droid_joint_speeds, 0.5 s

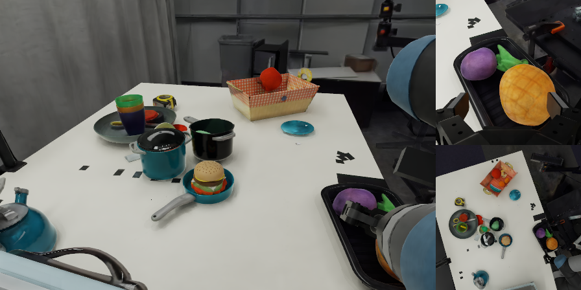R joints -162 -74 123 -101 -130 146, 330 83 112, -23 -76 -61, -93 36 -9, 85. Camera 507 404 403, 19 -85 -49, -98 -21 -1

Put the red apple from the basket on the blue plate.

[-0.78, 0.40, -0.75, -0.21, 0.07, -0.06, 0.00]
